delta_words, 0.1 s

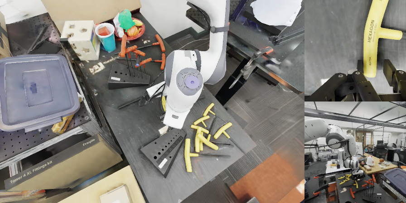R 89 686 268, -2 99 10, 90 -3 43, 34. Camera 706, 0 89 45, 100 0 0

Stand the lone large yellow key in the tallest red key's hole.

R left 3 down 3 near 3 tipnear 1 ccw 1 tipleft 1 open 1
